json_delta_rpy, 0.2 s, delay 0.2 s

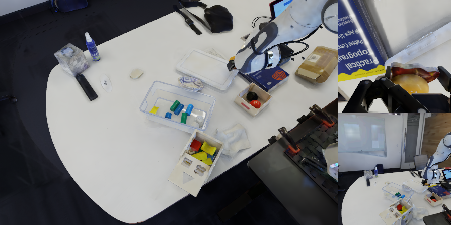R 623 -65 101, 29 -11 -95, 23 97 -4, 78. Camera 122 690 968, 45 -28 -85, -55 -84 -1

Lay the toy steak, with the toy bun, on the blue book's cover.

{"arm": {"position": {"x": -30.2, "y": -32.3, "z": 2.4}, "rotation": {"roll": 0.3, "pitch": -0.5, "yaw": -3.8}, "grip": 0.43}}
